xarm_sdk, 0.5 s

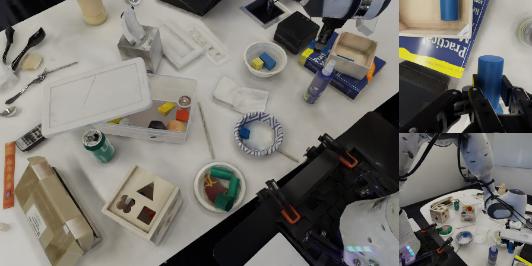R 439 -377 148, 3 -8 -100, -39 92 -9, 28. Camera 171 345 830, 35 -29 -89, -64 -77 0
arm.set_servo_cartesian([439.1, -376.8, 147.5, -175.1, -0.5, -156.8])
arm.set_gripper_position(273)

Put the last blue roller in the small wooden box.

arm.set_servo_cartesian([390.4, -514.8, 152.5, -167.1, -0.1, -157.2])
arm.set_gripper_position(0)
